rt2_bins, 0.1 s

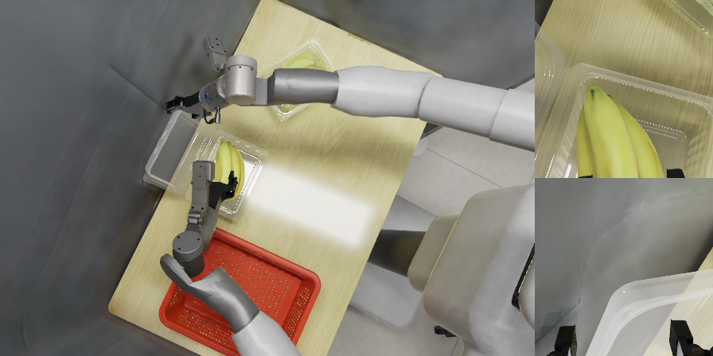R 684 -25 201, 52 27 -81, -73 -35 -59, 56. L 541 62 144, 18 -71 -68, -92 -36 13, 44. Camera 390 119 1104, 5 -11 -99, -89 -46 1

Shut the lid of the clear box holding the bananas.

0 129 128 126 127 127 128 59 124 130 132 128 127 137 97
